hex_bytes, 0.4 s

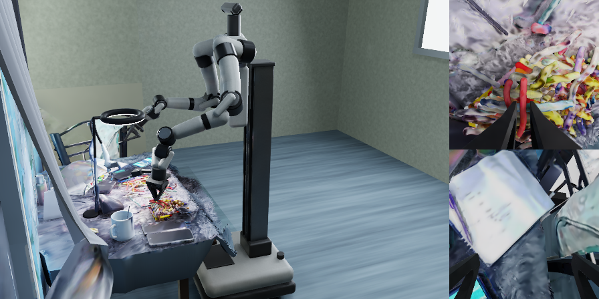R -503 685 2096, -73 67 -12, -33 -20 92, 89. L -268 768 1550, -13 99 5, 28 -1 96, 13. Base. Camera 835, 0 34 94, 100 0 0

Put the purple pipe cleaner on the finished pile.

80080080080080080002E7EE7E580980D7F880CDB6800800800
